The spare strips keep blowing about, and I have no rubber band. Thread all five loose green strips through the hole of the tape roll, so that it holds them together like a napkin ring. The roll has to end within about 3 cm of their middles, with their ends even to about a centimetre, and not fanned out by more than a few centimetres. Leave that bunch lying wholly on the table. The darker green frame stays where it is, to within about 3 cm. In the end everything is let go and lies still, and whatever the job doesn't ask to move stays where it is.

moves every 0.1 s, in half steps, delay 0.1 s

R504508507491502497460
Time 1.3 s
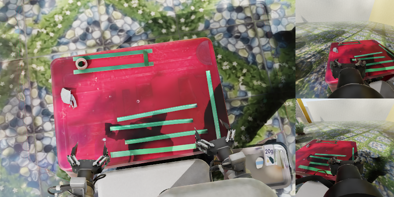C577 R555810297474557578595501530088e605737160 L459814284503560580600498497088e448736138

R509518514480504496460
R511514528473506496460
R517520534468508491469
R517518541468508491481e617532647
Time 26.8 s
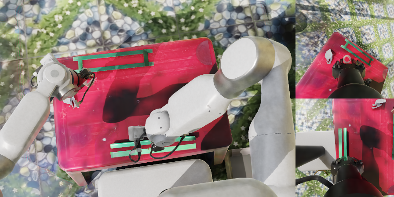C577 R511833285495600499489500599014e565686308 L454826339517595527574469560040e401735240

hold
hold
R503504482 L501502485494490489490
R505506465 L507504468489482480490
R505506450 L503508463489480478490
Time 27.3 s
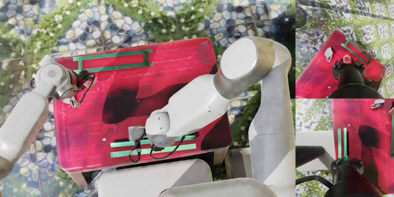C577 R511834284495600501490499599014e565687308 L455826337522594525569467564040e401735238

R505506456 L505506465489482478490
R502506474 L505506465489480478490
R499508485 L504506467489480478490
R500506494498500501518 L505508465489480478490e502520460
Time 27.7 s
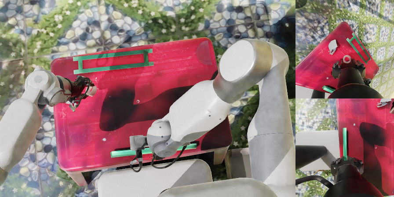C577 R512835278495600500490499599014e565690308 L457827330534592521553463576040e399736232

R501504497498500501518 L503506465489480480490e507526456
R506506498500502500514 L509508463487480479490
R508508499 L510506465488480476490
R508510498 L503508463489480478490
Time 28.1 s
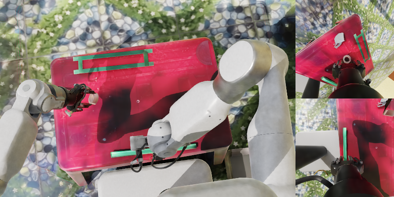C577 R512836278494600500490499599030e565691308 L460827322546587519535462586040e399740224

R506510498 L500510462487480479490e519534450
R504506499 L505508463487480479490e529544446
R503504497 L510506467488478476490
R501504497498500501479 L505506465488480476490
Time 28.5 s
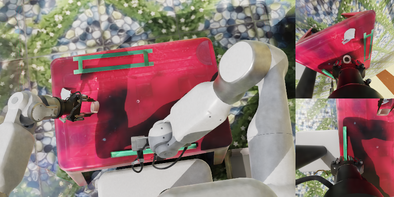C577 R513837278494600500490499600030e565691308 L461828315556580519517466593040e403745214

R501504497498500501479 L507508464488480476490e563564442
R503504495497500499485 L510508465488478476490
R505504496499500498492 L509506468488478476490
R504484501499500498492 L506504467488478476490e578552456
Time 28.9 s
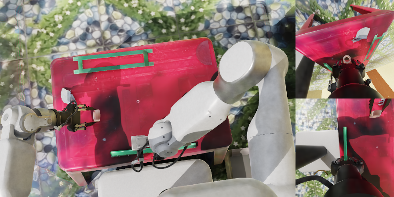C577 R512837278494600500490500600018e565691308 L463829307566572521499473596040e413755204

R506462506499498498492 L509504468488478476490e581548459
R508462531499492503490 L507506468488478476490
R513474553499486503490 L505506469489478478490
R523490570502484499490 L507506470489480480490
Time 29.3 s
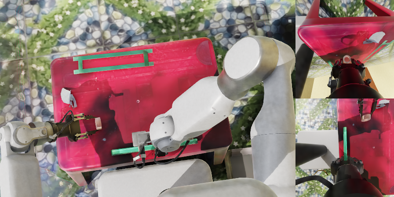C577 R514832282494600498486501599018e567685308 L464830300574563525481483597040e428764196

R518496576502484499490 L508504474489484480490
R517500566502488499490 L506504479493486483490
R516500568502488499490e515488499 L505504482493484485490
R520500569500484500490e519494500 L505504475491484484490
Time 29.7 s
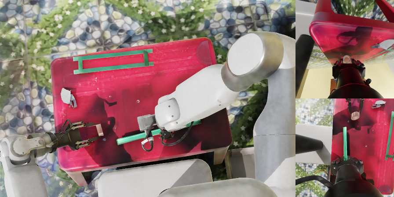C577 R518831295495600498474500597018e567678308 L466831295578555530469493595040e439768192

R516498568502488499490 L505502477493488483490
R514498556502490499490 L525502492497492490490
R510500543500490500490e517504501 L542500501
R512500538502492499490e525510500 L546498506
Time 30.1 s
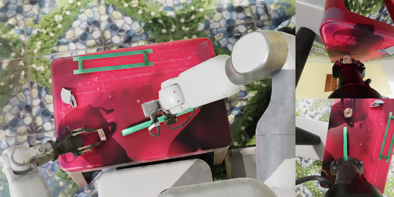C577 R521831306495600498465500594018e569677307 L469831292580550534461499592040e447769189

R505500528 L539498504e492494488
R500500513 L524500503e484494488
R500500506 L518502496
L518500505
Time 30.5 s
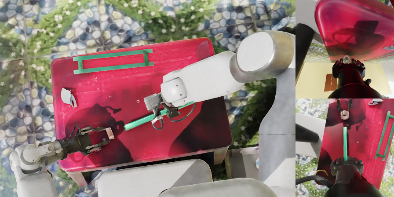C577 R522831311495600499463500593018e572678307 L475831293580550534461499592040e447769187

Re519512500 L521500506
Re521512500 L518500505e491498499
R495500497 L516498505e487496498
R496498501 L515500501
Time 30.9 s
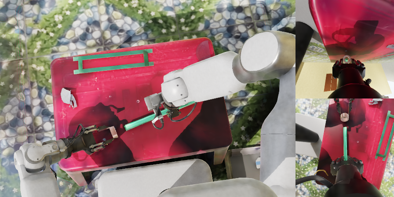C577 R523831311495600498463500593018e574679307 L478831294580550534461499592040e448769187

L516500503
L511500503
L507500502
hold
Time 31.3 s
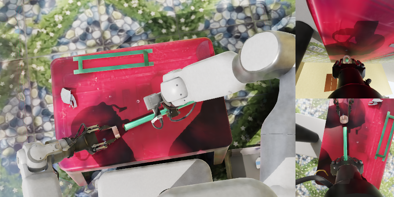C577 R522831312495600498463500593018e574679307 L480831294580550534462499592040e447769187

hold
hold
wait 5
L508504504
L515510508500502500490
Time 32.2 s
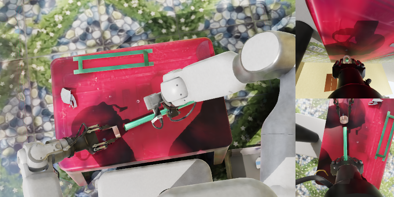C577 R522831312495600498463500593018e575679307 L480831294580550534462499592040e448769187

L519506506
L517502507
L519500506
L520498508e496500501
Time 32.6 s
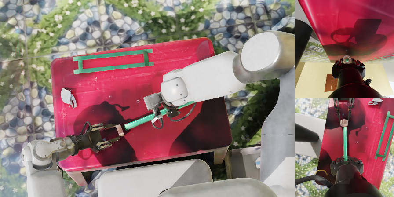C577 R522831312495600498463500593018e575679307 L484833296580550533462500593040e449770189

L520498508e494498500
L514498506
L510498505
L510498505
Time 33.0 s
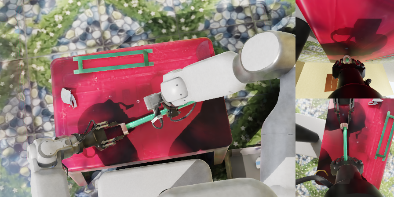C577 R522831312495600498463500593018e575679307 L487833297580550533462500593040e449770189

L514498506
L514496506
L508496504
hold
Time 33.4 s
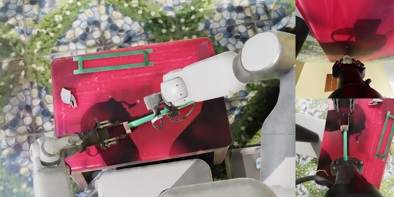C577 R522831312495600498463500593018e575679307 L490833298580550533462500593040e450770189

hold
hold
L497498503
L495496504
L497498503
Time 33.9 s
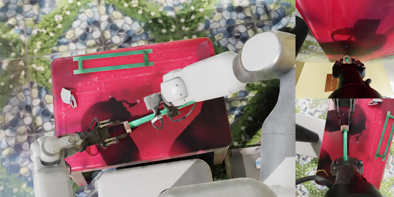C577 R522831312495600498463500593018e575679307 L490832298580550533462499593040e450770190

L499500503
L505500503
L511500503
L511500503
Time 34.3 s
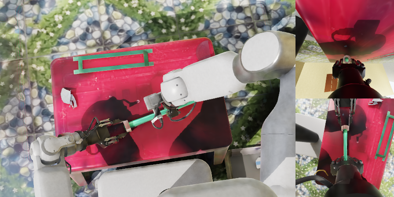C577 R522831312495600498463500593018e575679307 L490832299580550533462499593040e450770190

L505500503
hold
hold
hold
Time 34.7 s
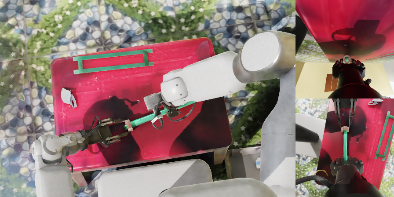C577 R522831312495600498463500593018e575679307 L491832300580550533462499593040e451770190

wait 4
L521498508
L540498514
L552494519
L550496519
L550496519
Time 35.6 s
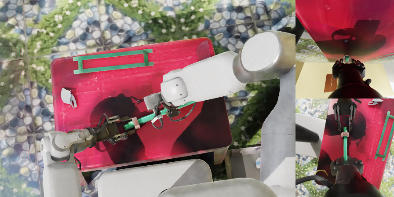C577 R522831312495600498463500593018e575679307 L499832302580550533462500593040e454771192

L550496519e504502511
L549496520e499502511
Re510508499 L547498516
Re513508500 L528498510
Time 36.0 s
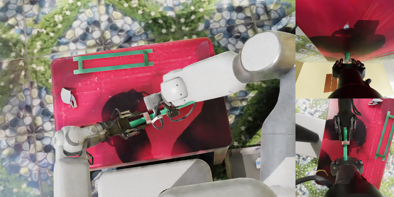C577 R522831312495600498463500593018e575679307 L509832307580550533462499593040e456772194

L528496508
L526500510
L533498510
L517500507e493500504
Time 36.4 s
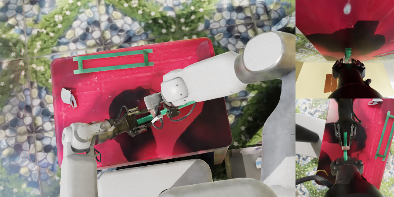C577 R522831311495600498463500593018e576680307 L515832309580550533462499593040e458772196

R500502500 L512502505e489500506
R502504499 L511504503
R502504499 L514504504
R501504502 L512502505
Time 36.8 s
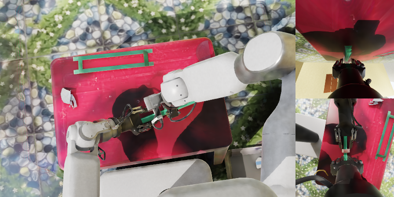C577 R522831311495600498463500593018e576681307 L518832310580550533462499593040e458773197

R501508502 L507508502
R501514502 L503512501
R499510503 L500510500
R499506503 L500506500
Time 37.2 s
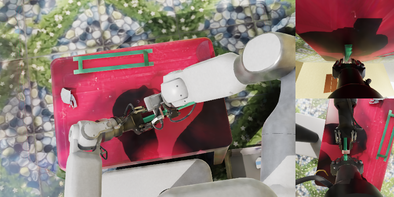C577 R522833311495600498463500593018e576682307 L519834310580550533462499593040e459773198

R501506502
R500506500500498500523
R500502500500498500523
R502502499500498500517
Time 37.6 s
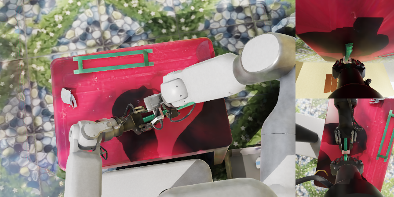C577 R522834311495600498462500593028e575683307 L519834310580550533462499593040e459773198

R503502501500500500505
hold
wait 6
R504488501
R509476503
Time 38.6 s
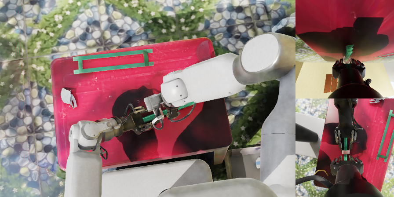C577 R522834312495600498462500593039e576682307 L519834310580550533462499593040e459773198

R529476512
R550484518
R564494523499500498468
R565498525500500500468
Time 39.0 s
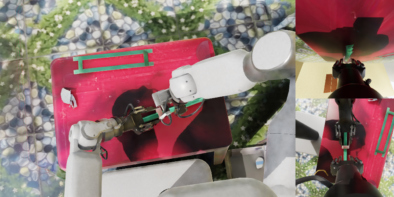C577 R530830314495600498462500593034e581678307 L519834310580550533462499593040e459773198

R554500525500500500478e542498493
R557500526502500499495e543500490
R555502526
R552502523
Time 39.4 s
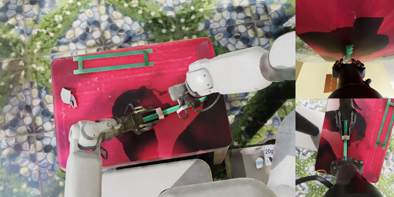C577 R542831319495600498462500592005e589677305 L519834310580550533462499593040e459773198

R555502526
R559504527
R557506526
R550506526e532508490
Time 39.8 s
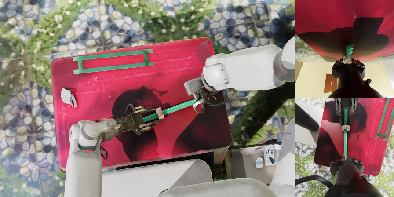C577 R554832323495600498462500592005e595677303 L519834310580550533462499593040e459773198

R548506524e532510490
R533506517
R513512508
R508522504
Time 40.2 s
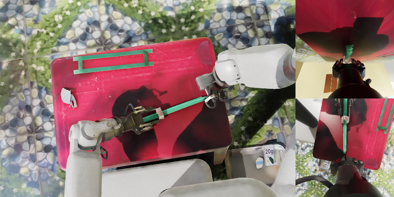C577 R562833327495600498462500592005e599678302 L519834310580550533462499593040e459773198

R498522501
R489514497
R480506496
R478500497
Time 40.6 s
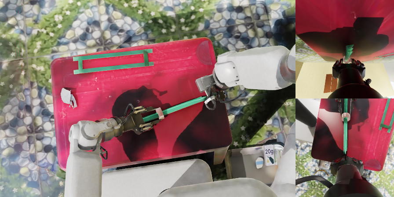C577 R562837327495600498462500593005e598681302 L519834310580550533462499593040e459773198

R480498496
R481500494
R481500494
R481498494
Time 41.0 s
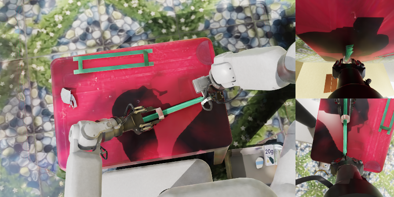C577 R559837326496600498462500593005e597681303 L519834310580550533462499593040e459773198

R481498494
R481498494
R486500496
R491500497
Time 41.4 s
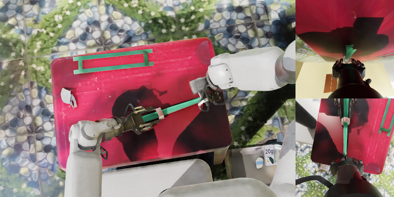C577 R557837325495600498462500593005e596681303 L519834310580550533462499593040e459773198

R491498499
R492498501
R492498501
R494498500
R496498499
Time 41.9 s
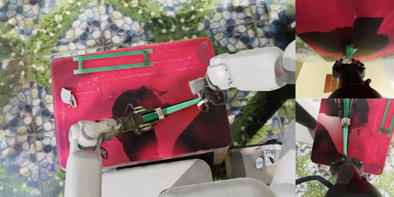C577 R557837325495600498462500593005e596682303 L519834310580550533462499593040e459773198

hold
hold
hold
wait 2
R505498503 L500500500500500500531
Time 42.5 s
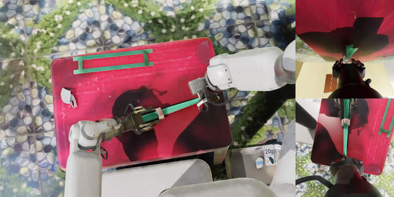C577 R556837325495600498462500592005e596681303 L519834310580550533462499593040e459773198

R509496503 L500500500500500500531
R509476503500500500535 L496480501500500500522
R510456499497500499535 L494464500500500500506
R511434503499500498524 L468438493
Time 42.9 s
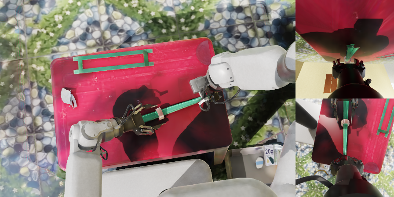C577 R557833326495600498462500592024e598678302 L519833310580550532463501593069e458773197

R516422503500500500507 L444422484
R515434501e537454478 L439430486
R513452500e529470480 L450446487
R506476498 L472470492
